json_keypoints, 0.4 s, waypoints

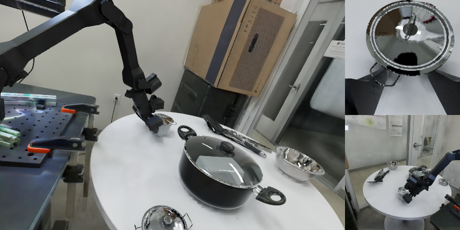R 469 228 26, 55 9 -83, 15 -99 0, 66. Camera 172 -444 391, 46 81 -36, 88 -38 27
{"arm": {"points": [402.9, 217.7, 125.8, 462.3, 270.5, 26.2, 475.0, 185.5, 25.8]}}

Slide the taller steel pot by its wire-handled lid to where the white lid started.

{"arm": {"points": [389.3, 215.1, 134.3, 448.4, 268.1, 34.6, 461.4, 182.9, 34.2]}}
